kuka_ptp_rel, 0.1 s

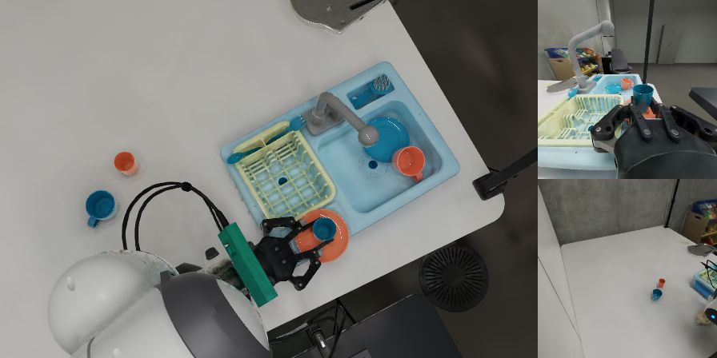R joints 16 45 -6 -136 -83 105 3, 369 -195 134, 7 -98 -18, -100 -7 -2, 36. Camera 284 -49 1097, 22 -11 -97, -45 -89 0

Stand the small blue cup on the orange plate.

PTP_REL {A1 0.03, A2 0.08, A3 0.02, A4 0.03, A5 0.05, A6 -0.06, A7 -0.04}
GRIP(5.7)
